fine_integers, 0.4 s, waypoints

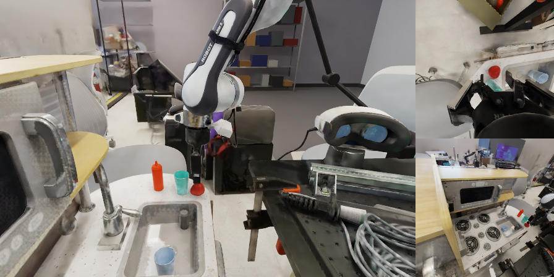R 497 -319 57, 0 15 -99, 8 99 15, 63. Camera 478 283 447, -2 -92 -39, -100 2 0
49749,-31926,5745,-1174,-31235,-2344,6348

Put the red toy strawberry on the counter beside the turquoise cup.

46997,-32386,12084,-970,-31154,-2616,6343
